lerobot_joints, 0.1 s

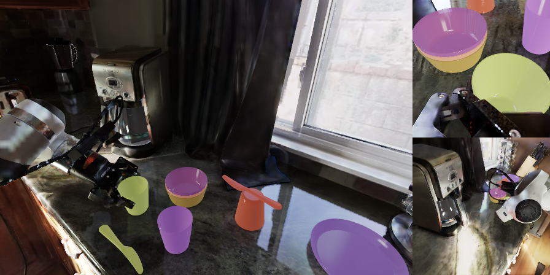R joints 9 4 19 -149 -79 118 -27, 450 26 59, 45 -72 -52, -86 -50 -6, 75. Camera 213 -407 479, 67 57 -47, 66 -75 1
{"j1.pos": 9.2, "j2.pos": 3.8, "j3.pos": 18.7, "j4.pos": -149.0, "j5.pos": -79.1, "j6.pos": 117.8, "j7.pos": -27.2, "grip.pos": 85}

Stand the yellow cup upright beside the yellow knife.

{"j1.pos": 9.1, "j2.pos": 3.5, "j3.pos": 18.6, "j4.pos": -149.2, "j5.pos": -78.9, "j6.pos": 118.4, "j7.pos": -27.5, "grip.pos": 100}
